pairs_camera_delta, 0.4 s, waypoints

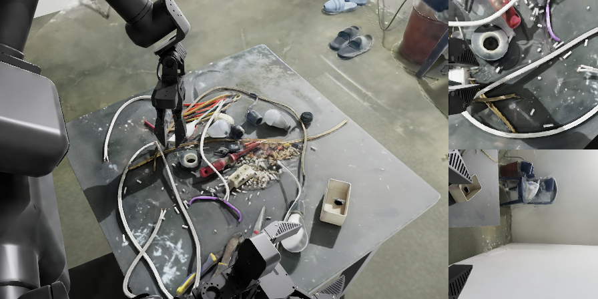R 182 181 710, 80 -22 56, 54 67 -51, 108. L -149 -23 1104, -4 81 58, -100 -8 4, 27. Camera 897, 1 -63 -78

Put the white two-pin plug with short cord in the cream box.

L: position x=+1 y=-23 z=-30 rotation rx=+15.9 ry=+1.3 rz=-1.0 grip=-10
